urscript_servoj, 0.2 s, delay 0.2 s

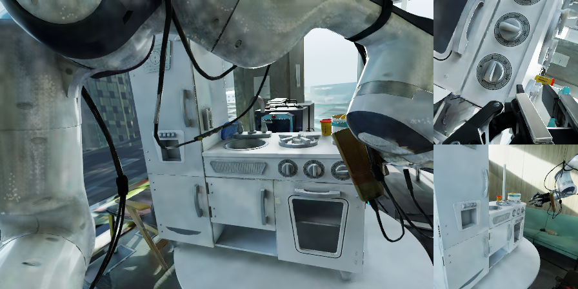R joints -38 9 -7 -113 78 109 -45, 590 -279 25, 75 54 -37, 15 40 90, 26. Camera -65 -359 220, 77 59 -24, 58 -81 -10
servoj([-0.6669, 0.1583, -0.1215, -1.9805, 1.3644, 1.8966, -0.7828])
rq_move(180)

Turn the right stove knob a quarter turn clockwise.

servoj([-0.6727, 0.1610, -0.0872, -2.3203, 2.0040, 1.9048, -1.0987])
